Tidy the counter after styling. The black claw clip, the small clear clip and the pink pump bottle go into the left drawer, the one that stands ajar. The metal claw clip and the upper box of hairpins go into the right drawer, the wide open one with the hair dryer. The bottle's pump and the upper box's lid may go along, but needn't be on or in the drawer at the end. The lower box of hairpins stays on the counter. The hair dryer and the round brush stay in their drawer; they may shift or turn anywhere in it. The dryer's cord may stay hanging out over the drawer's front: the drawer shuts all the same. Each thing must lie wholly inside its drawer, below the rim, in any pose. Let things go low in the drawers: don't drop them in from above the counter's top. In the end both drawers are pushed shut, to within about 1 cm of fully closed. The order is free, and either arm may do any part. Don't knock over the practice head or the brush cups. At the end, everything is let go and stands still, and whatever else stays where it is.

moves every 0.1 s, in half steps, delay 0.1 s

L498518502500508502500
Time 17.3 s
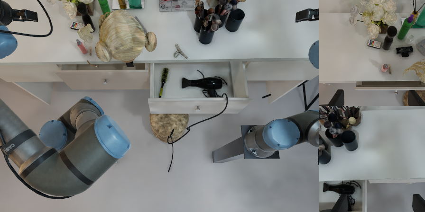C572 R632676386502589546600499499088 L377671385500587550600500500088

L496536502500514506500
L490576503501530512495
L488600505503540516495
L484626505503552520491
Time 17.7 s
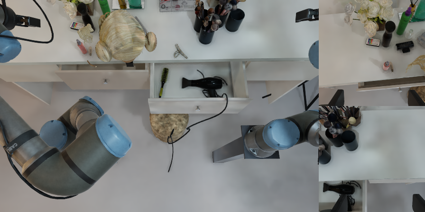C572 R632676386502589546600499499088 L376680386502587550599505487085

L484634507503556522495
L484640507502558524491
L484640507503556522495
L484640507501556522491
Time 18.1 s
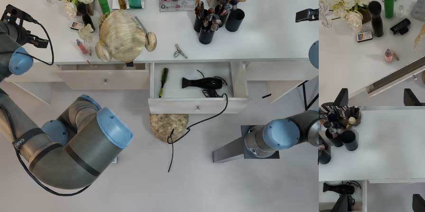C572 R632676386502589546600499499088 L373705387508587550587519454076

L482640507501556522500
L482640507501556522492
L482640505503556522500
L484642507503558522492
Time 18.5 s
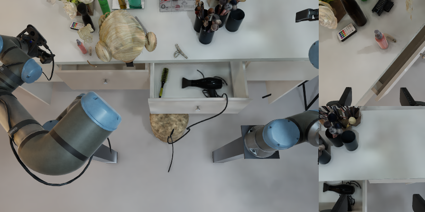C572 R632676386502589546600499499088 L370731388513588546561530427067

L484640507503558522500
L484636507501554522492
L484632505501552522500
L486612503501544518494
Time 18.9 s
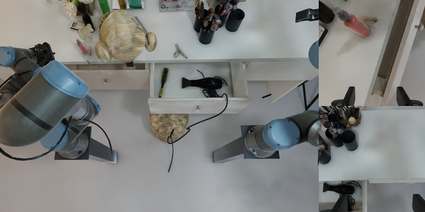C572 R632676386502589546600499499088 L367757389516589542526537411059

L488594503501538514500
L492562501501524510500
L496546502500518506500
L498518500500508502500
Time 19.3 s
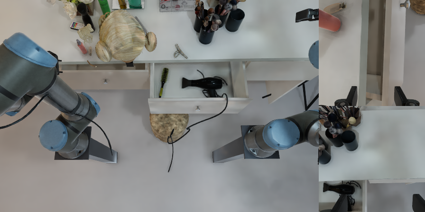C572 R632676386502589546600499499088 L365774390517591539502539408055

L498508502
hold
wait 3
L500518498
L500538496
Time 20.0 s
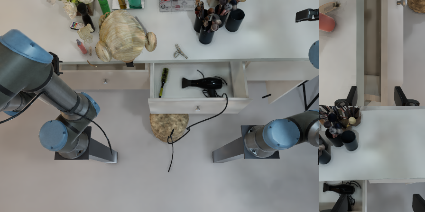C572 R632676386502589546600499499088 L364775390518591538500539408055

L501560492
L501566492
L500560494
L502550498
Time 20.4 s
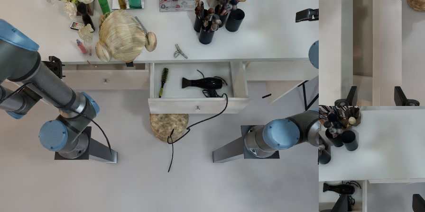C572 R632676386502589546600499499088 L365785389518591538500539408055

L500542500
L502544500
L500534494
L501522488
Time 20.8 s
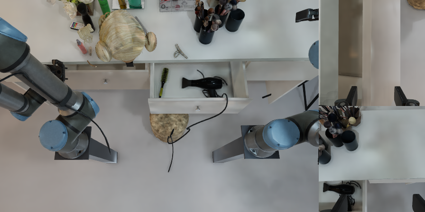C572 R632676386502589546600499499088 L364793389518591538500539408055

L501508478
L502504472496500498500
L502498444488502493500
L501496420483502489500
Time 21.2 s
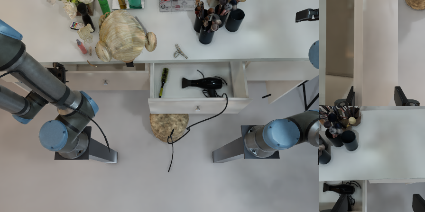C572 R632676386502589546600499499088 L365795385519591537501538407055

L500494398477504487500
L501494396477504487500
L501494392475504486500
L501494390477502487500
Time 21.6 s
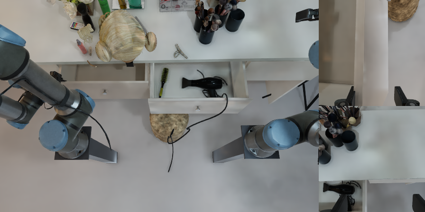C572 R632676386502589546600499499088 L365794367527593524501524403055

L501492396477504487500
L500492402479504487500
L498494430485502491500
L499498450488500493500
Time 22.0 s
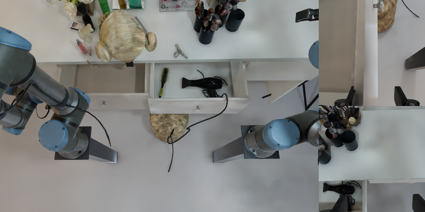C572 R632676386502589546600499499088 L365792349536593510500511401055

L499500478494500498500
L501500490
hold
hold
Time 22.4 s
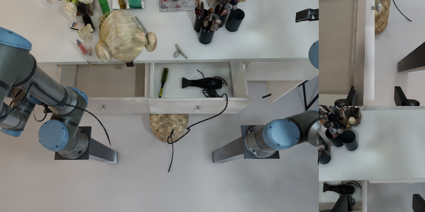C572 R632676386502589546600499499088 L365792344537592506501507400055

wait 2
L500480502
L500462504
L499438512500498500500
L501430518500496500500
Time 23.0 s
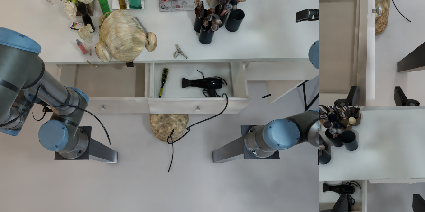C572 R632676386502589546600499499088 L365786345538592506501507400055

L504440526496484502500
L508460531494474502500
L515470547488454501500
L520466561486440501500
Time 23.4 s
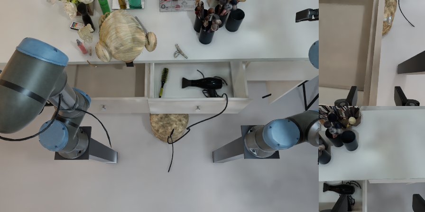C572 R632676386502589546600499499088 L367777351536593509516503401055

L525460576480426503500
L527456582480420503500
L529452586478418501500
L529450586480416501500
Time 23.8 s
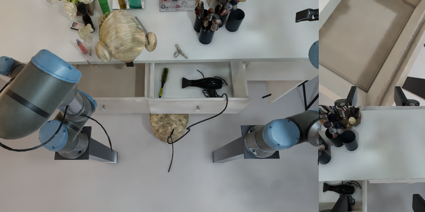C572 R632676386502589546600499499088 L371770365529595512562491422055

L529448586478416501500
L531448586478416501500
L531450586476418498500
L533450584478418497500
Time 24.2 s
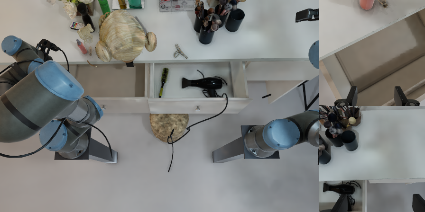C572 R632676386502589546600499499088 L376761379523597513590484460055

L533452584478418499500
L533452582478416499500
L535456584476416500500
L537458582478416503500
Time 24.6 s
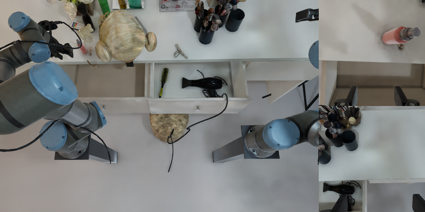C572 R632676386502589546600499499088 L382752395517598510597481514055

L541472579478420507500
L542482571477424509500
L535500556479436509500
L529510544483448511500
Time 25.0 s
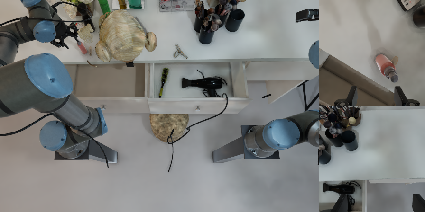C572 R632676386502589546600499499088 L389747409510599502578491562055

L518514527488464507500
L513510519492476505500
L503506508496488502500
L504504504
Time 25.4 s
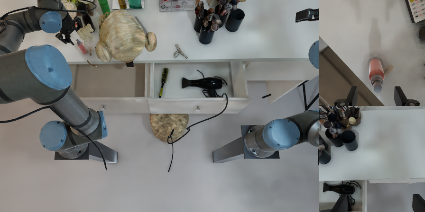C572 R632676386502589546600499499088 L393749414505600497562499579055

hold
hold
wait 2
L498516500
L498532502
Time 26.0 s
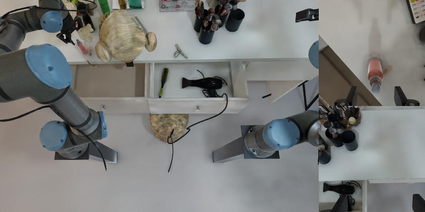C572 R632676386502589546600499499088 L393749414505600497561499579055

L498552502
L498560504
L498558502
L498550500
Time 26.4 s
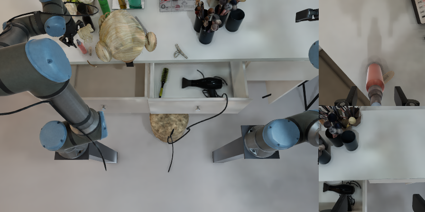C572 R632676386502589546600499499088 L392759415505600497561499579055

L500536498
L500528498
L500516500500500500460
L500512500500500500460
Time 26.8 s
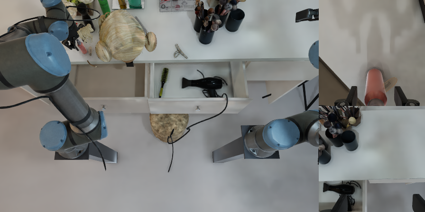C572 R632676386502589546600499499088 L392764415505600497561499579055

L500504500500500500460
L500504498500500500463
L500502498500500500471
L500502498500500500471
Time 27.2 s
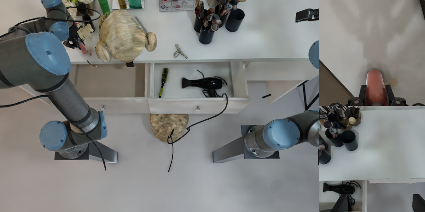C572 R632676386502589546600499499088 L392765415505600497561499579029

L500482498500500500471
L500462496
L500432498
L500420500
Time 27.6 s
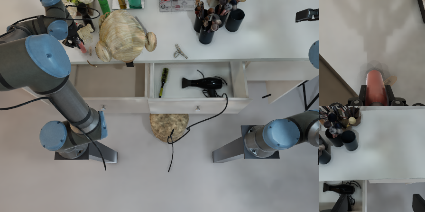C572 R632676386502589546600499499088 L392759415505600496561500579029

L500430502
L500448502
L500476500
L500488500
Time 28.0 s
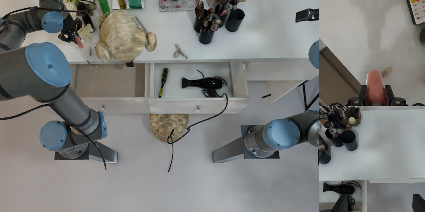C572 R632676386502589546600499499088 L392750415505600497561499579029

hold
hold
L494504494500512498490
L487508487502524498490
L474520468504550496490
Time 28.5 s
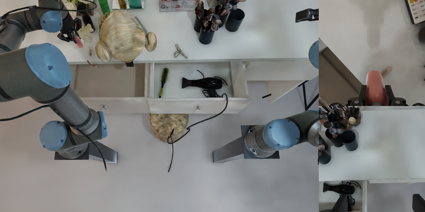C572 R632676386502589546600499499088 L391750414506600497567499575029

L465526456506566494490
L460532435504582492490
L461530425502586492490
L461536417504590492490
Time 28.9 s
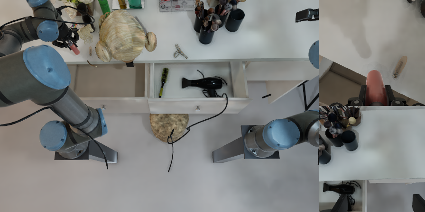C572 R632676386502589546600499499088 L386754405508600497590494542029

L461542415508590493490
L465560424512586495490
L468572434516584497490
L473598450518584503490
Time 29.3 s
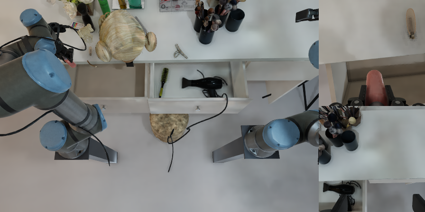C572 R632676386502589546600499499088 L378765389510599498597490480029

L477616458519586509490
L482634461517584515490
L485642459513584517490
L486646465505580514490
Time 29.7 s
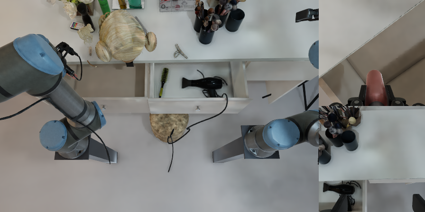C572 R632676386502589546600499499088 L375785383504600505577500436029

L484648471499580512490
L485642481491566511490
L487638487487556511490
L490616495487534509490
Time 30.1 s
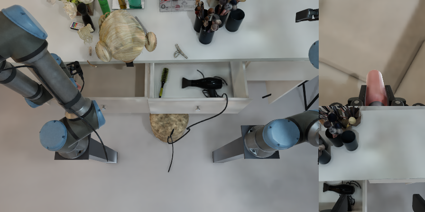C572 R632676386502589546600499499088 L372811378498600503539504408029

L490602495490522505490
L494576498494508504490
L498566498
L500542500
